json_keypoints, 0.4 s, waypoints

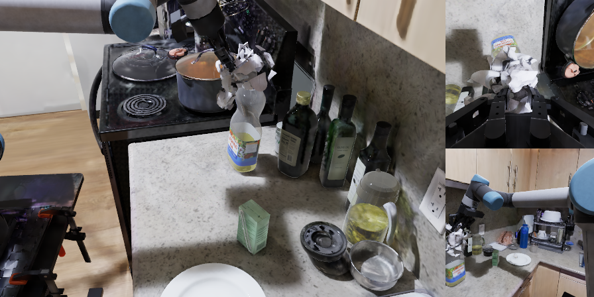R 671 191 332, 42 19 -89, -5 98 19, 29. Camera 578 -691 719, 7 80 -60, 100 -9 0
{"arm": {"points": [620.5, 168.0, 438.2, 672.6, 166.9, 327.4, 670.3, 214.7, 336.6]}}

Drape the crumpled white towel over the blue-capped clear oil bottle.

{"arm": {"points": [617.7, 167.1, 439.1, 669.4, 180.0, 331.1, 668.5, 199.7, 334.8]}}
